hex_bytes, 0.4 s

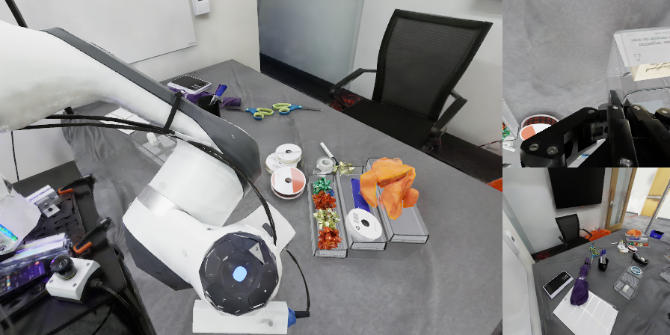R -63 508 327, -11 80 58, -99 -14 2, 3. Camera 620, -4 66 75, 100 7 0

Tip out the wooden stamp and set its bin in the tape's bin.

4E7A9576B8CCB3A9C1FFF
